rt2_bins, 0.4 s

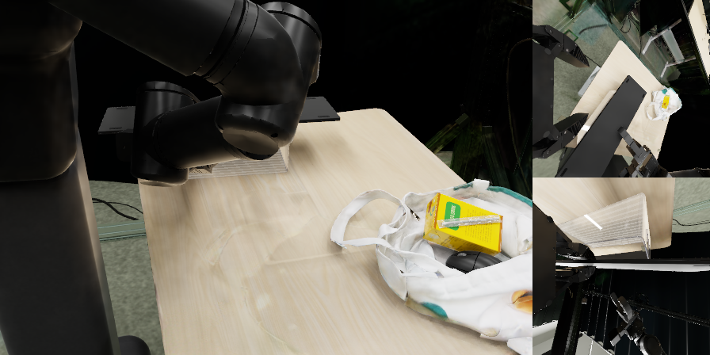R 272 244 105, 43 88 -22, 3 23 97, 12. L 349 464 200, 31 -54 -78, -87 -50 0, 94. Camera 102 -702 553, 23 83 -51, 96 -27 0

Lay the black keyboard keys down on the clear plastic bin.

0 129 131 133 73 137 128 134 128 128 128 128 128 128 2
